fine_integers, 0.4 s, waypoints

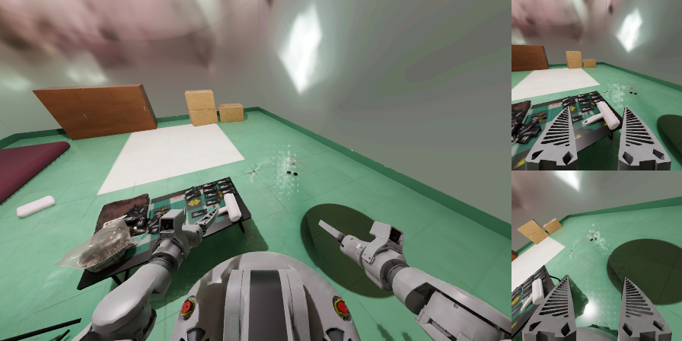R 343 -278 223, 78 -1 -62, -32 -86 -39, 119. L 403 245 272, 93 0 -36, 1 -100 3, 119. Base. Camera 40 28 733, 81 0 -59, 0 -100 0
34303,-27813,22257,-25563,7023,-12386,11881,40269,24476,27216,25803,376,17614,11886,0,0,0

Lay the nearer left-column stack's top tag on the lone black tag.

34310,-27810,22264,-25561,7023,-12389,11881,40269,24477,27213,25803,376,17614,11885,1920,260,-333
